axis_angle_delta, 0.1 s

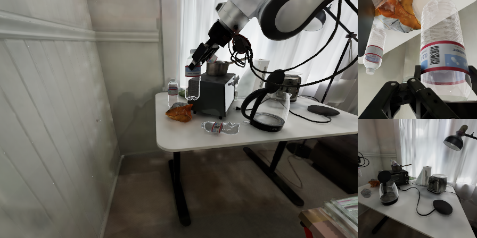R 489 511 304, 43 46 -78, -75 67 -1, 62. Camera -88 684 381, 87 -16 -46, -18 -98 0

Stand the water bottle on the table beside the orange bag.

position: -1.1 2.2 -3.2; rotation: 0.38 0.11 0.92 2.6; gripper: 2.3
